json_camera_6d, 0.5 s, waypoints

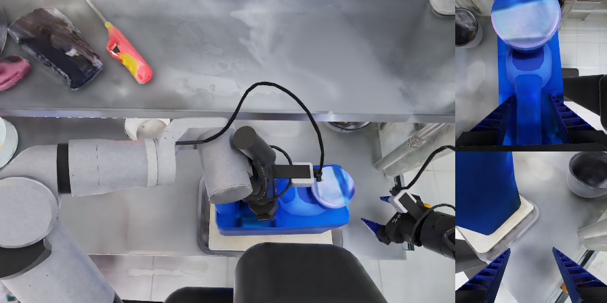R 392 155 845, -45 -16 88, 72 -65 25, 82. L 107 98 716, 46 31 83, 2 93 -36, 69. Camera 957, 0 -35 -94
{"right": {"position": [0.392, 0.155, 0.845], "rotation": [-0.528, -0.745, -0.407, 0.723, -0.646, 0.245], "gripper": 0.082}, "left": {"position": [0.107, 0.098, 0.716], "rotation": [0.888, -0.180, -0.424, 0.018, 0.933, -0.359], "gripper": 0.069}}

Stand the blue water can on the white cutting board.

{"right": {"position": [0.392, 0.155, 0.845], "rotation": [-0.528, -0.745, -0.407, 0.723, -0.646, 0.246], "gripper": 0.080}, "left": {"position": [0.098, 0.071, 0.649], "rotation": [0.883, -0.180, -0.433, 0.020, 0.937, -0.348], "gripper": 0.070}}
